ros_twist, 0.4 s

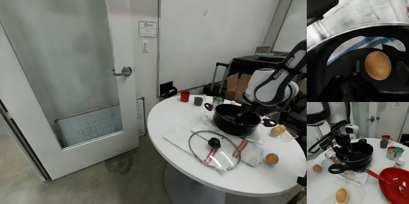R 508 -69 49, 0 0 -100, 22 98 0, 55. Camera 338 711 516, 72 -52 -46, -58 -81 1

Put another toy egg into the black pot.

twist: {linear: {x: -0.001, y: 0.000, z: 0.007}, angular: {x: 0.00, y: 0.00, z: 0.00}}
gripper: {position: 0.055}
